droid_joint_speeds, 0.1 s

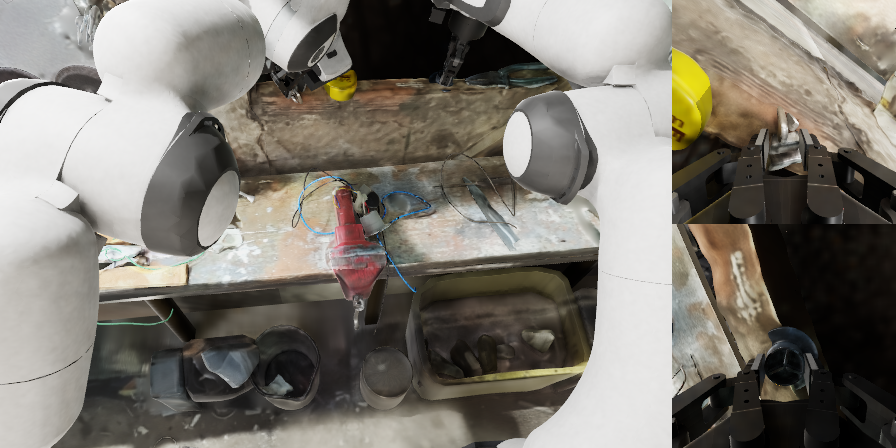R joints 0 51 -2 -57 9 110 -121, 786 -285 181, 4 12 -99, 95 -30 0, 34. L joints -30 42 9 -76 17 128 65, 745 53 187, 31 24 -92, -60 80 0, 27. Camera -6 0 799, 54 -3 -84, -5 -100 0

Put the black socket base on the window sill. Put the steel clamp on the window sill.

[0.00, 0.01, 0.00, 0.00, 0.00, 0.00, 0.00, 0.99, -0.01, 0.00, 0.01, 0.00, -0.01, 0.00, 0.01, 1.00]
